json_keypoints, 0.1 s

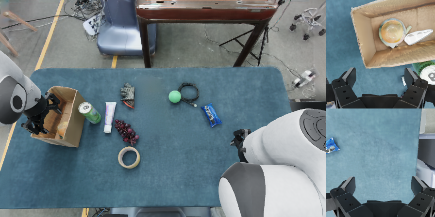R 329 -252 308, 1 0 -100, -100 -2 -1, 85. L 458 383 237, -13 3 -99, 96 -25 -13, 73. Camera 255 -29 870, 39 0 -92, 3 -100 1
{"right": {"points": [328.9, -251.1, 428.3, 381.9, -250.3, 308.6, 277.0, -252.8, 308.0]}, "left": {"points": [473.1, 379.7, 356.5, 502.4, 371.3, 231.5, 413.5, 394.9, 243.5]}}

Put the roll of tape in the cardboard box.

{"left": {"points": [435.7, 323.3, 340.6, 457.2, 313.6, 218.2, 395.0, 339.9, 223.9]}}
